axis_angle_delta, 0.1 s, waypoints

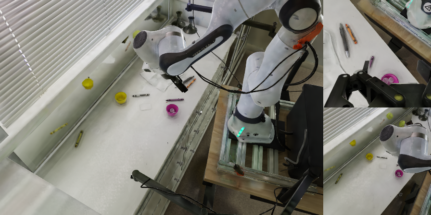R 316 10 167, -42 -31 -85, -64 77 4, 88. Camera 196 800 1004, 16 -60 -78, -96 -27 1

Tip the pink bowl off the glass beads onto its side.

position: 3.7 7.4 -7.2; rotation: -0.56 0.32 0.76 29.5
